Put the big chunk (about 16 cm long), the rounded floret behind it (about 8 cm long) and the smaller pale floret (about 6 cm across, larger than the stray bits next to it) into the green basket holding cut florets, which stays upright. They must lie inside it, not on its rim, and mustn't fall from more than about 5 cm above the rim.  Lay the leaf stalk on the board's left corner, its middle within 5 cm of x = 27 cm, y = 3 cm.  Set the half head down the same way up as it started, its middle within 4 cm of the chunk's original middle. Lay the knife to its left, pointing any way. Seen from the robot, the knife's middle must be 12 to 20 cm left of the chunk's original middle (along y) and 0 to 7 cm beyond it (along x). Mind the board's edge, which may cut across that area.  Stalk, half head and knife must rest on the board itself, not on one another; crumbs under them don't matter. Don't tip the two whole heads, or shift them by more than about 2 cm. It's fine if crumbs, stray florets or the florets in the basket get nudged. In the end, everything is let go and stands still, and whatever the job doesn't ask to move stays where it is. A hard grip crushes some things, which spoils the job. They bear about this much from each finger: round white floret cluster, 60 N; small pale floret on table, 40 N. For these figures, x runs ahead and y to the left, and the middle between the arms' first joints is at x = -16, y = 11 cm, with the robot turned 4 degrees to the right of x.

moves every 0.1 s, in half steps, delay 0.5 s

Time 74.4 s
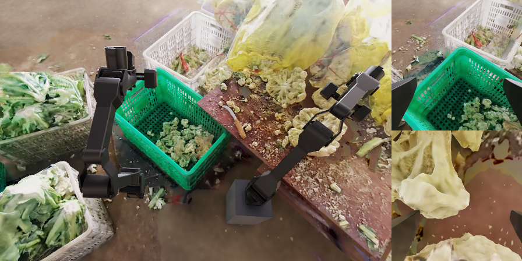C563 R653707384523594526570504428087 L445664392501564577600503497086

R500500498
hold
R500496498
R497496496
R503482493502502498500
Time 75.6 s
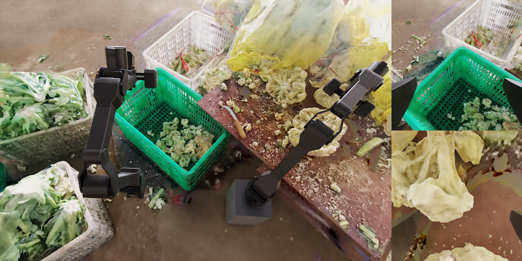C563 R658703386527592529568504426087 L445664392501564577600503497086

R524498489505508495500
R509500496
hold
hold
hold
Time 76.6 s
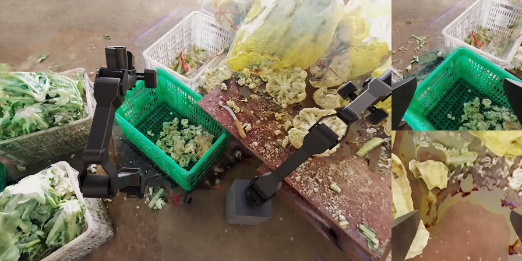C563 R669703381538587531558504418087 L445664392501564577600503497086

R481504506
R479500506
R478500502500498500500
R478498502
R476500503500496500500
R474502503
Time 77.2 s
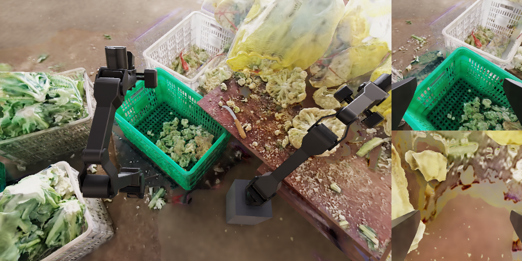C563 R665707380538587531557505418087 L445664392501564577600503497086

R486500501
R496498499
R502496498
R504496497
R502474498
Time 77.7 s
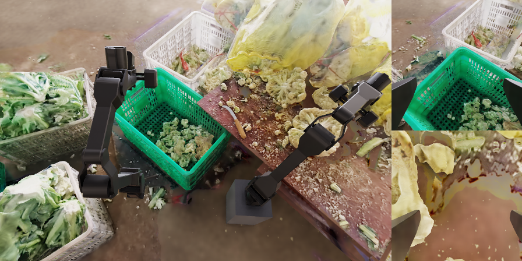C563 R661707380538587532558504419087 L445664392501564577600503497086

R502454498
R499450504507500505500
R498454511512504508500
R495472526526510517500
R493490538538516527500
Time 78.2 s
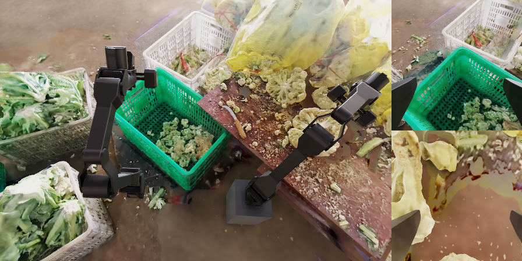C563 R660704380537587532558504419087 L445664392501564577600503497086

R491498547546518536500
R492496549549518539500
R494496540539514533500
R494498532530510527500
R497500515515506513500
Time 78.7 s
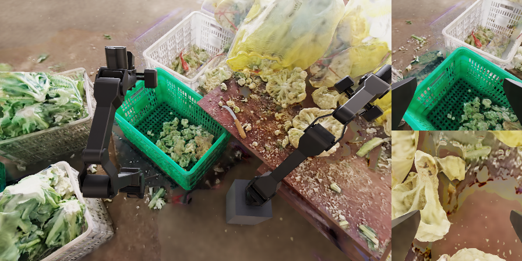C563 R659696385530585544551524418087 L445664392501564577600503497086

R499500506505502505500
hold
hold
hold
hold
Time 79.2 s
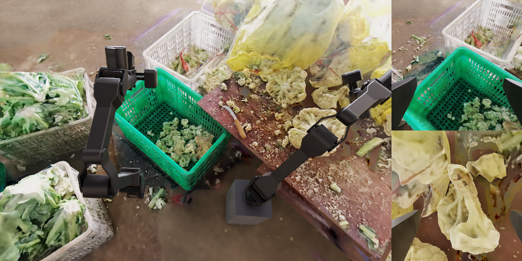C563 R658696394517574565530558425087 L445664392501564577600503497086

hold
R500506508498486490500
R499514516494474481500
R500520522495470476500
R502518522495470476500
R500526522497482486500
R497532523501490494500
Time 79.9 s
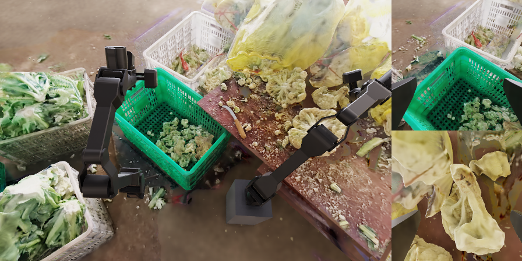C563 R658697394517574565533558425087 L445664392501564577600503497086

R497524513
R501510504
hold
R500496500
hold
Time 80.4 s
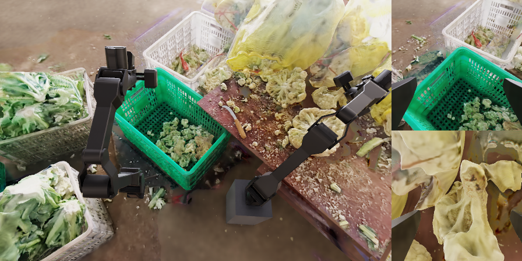C563 R657703400514574566556549433087 L445664392501564577600503497086

hold
hold
hold
R498514509
R495530517
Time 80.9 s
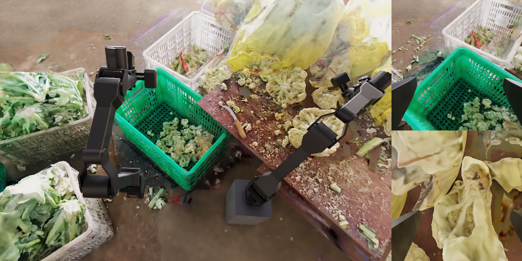C563 R657704400514574566556549434087 L445664392501564577600503497086

R494536520
R493538518500500502500
R495526515
R496520511
R494518511
R496518509
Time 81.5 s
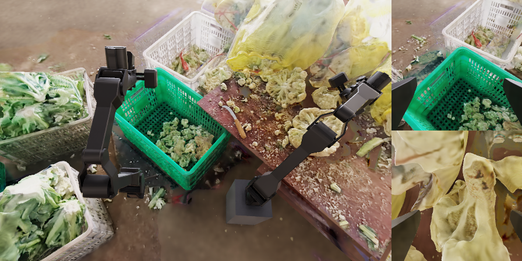C563 R656709403514573566557549434087 L445664392501564577600503497086

R495514505
R496506503
hold
hold
hold
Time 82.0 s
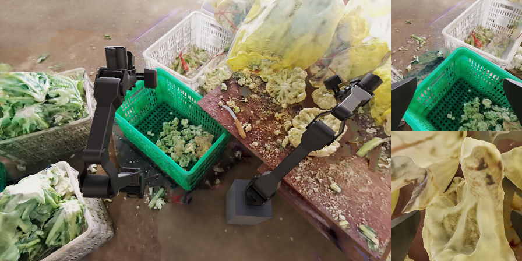C563 R656714405514573567557549434087 L445664392501564577600503497086

R498500502500500502460
R498502502500500502460
R498498502500500500460
R500500500500500500460
R500500502500500500460
R500500502500500500460
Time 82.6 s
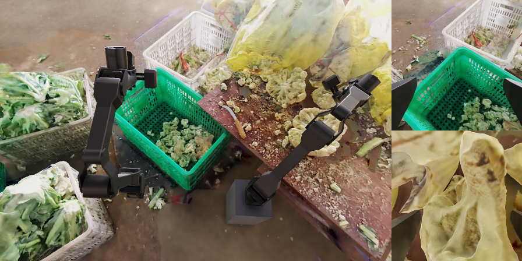C563 R655715406513574566556549434073 L445664392501564577600503497086

hold
hold
hold
hold
hold
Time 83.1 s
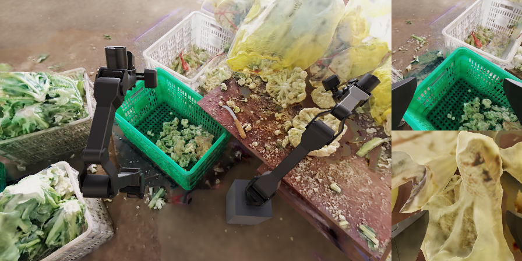C563 R655715406513574566556550434070 L445664392501564577600503497086

R499492496
R500484492
R500480492
R502478491
R501484496
R502490500
R502494500
R502496500
hold
R502496500
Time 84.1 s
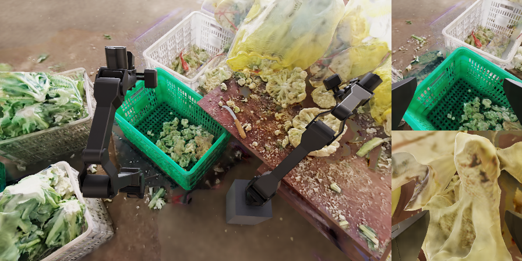C563 R655712405513574566555550433069 L445664392501564577600503497086

R502494500
hold
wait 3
R501486494
R500474490
R499468486
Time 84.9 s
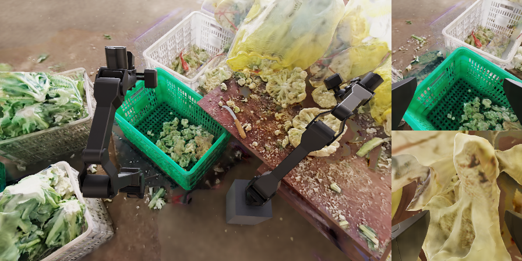C563 R655712405513574566556550434068 L445664392501564577600503497086

R499470486
R500484490
R501496496
hold
hold
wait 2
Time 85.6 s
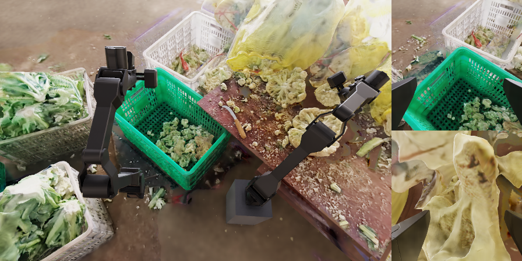C563 R655705402513574566556550434068 L445664392501564577600503497086

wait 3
R492482491
R487464484
R486452480
R484450481
R471448479
R461448477
R443450473500502500490
R433454473
